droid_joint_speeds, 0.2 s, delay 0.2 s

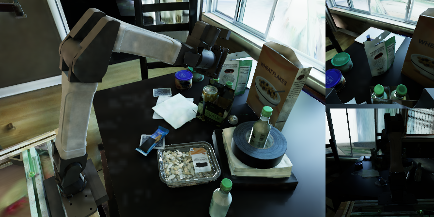R joints 3 113 84 0 -15 -7, 552 70 217, 83 30 -47, 33 -94 -2, 44. Camera 56 -397 634, 39 64 -66, 84 -54 -2

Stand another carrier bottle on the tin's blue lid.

[0.01, 0.00, 0.00, 0.01, 0.00, 0.00, 0.37]
